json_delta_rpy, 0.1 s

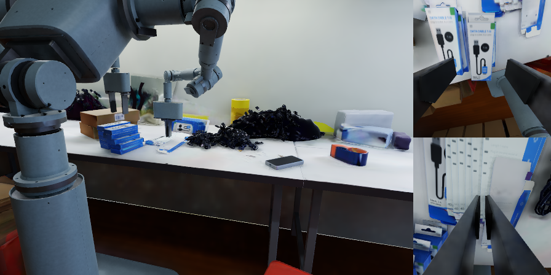R 535 0 47, 0 2 -100, 2 -100 -2, 7. L 362 169 196, 1 0 -100, -33 -94 0, 80. Camera -647 -542 382, 93 26 -26, 27 -96 0

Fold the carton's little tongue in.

{"right": {"position": {"x": 1.9, "y": 3.9, "z": 0.8}, "rotation": {"roll": 0.4, "pitch": 0.0, "yaw": 0.1}, "grip": 0.00}}
